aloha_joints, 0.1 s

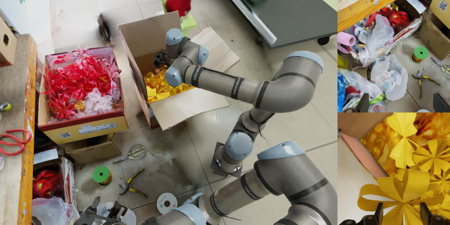R joints -104 -86 -108 -76 88 -17, 408 -465 431, -1 -4 -100, 7 -100 4, 54. L joints -45 -53 -110 -87 69 42, 376 272 629, 49 -2 -87, -3 -100 0, 87. Camera 194 218 1299, 17 -48 -86, -94 -34 0
[-0.789, -0.928, -1.912, -1.511, 1.207, 0.741, 0.99, -1.807, -1.505, -1.883, -1.321, 1.530, -0.305, 0.61]

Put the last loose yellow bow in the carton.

[-0.789, -0.928, -1.912, -1.511, 1.207, 0.741, 1.00, -1.957, -1.756, -1.695, -1.237, 1.538, -0.375, 0.16]
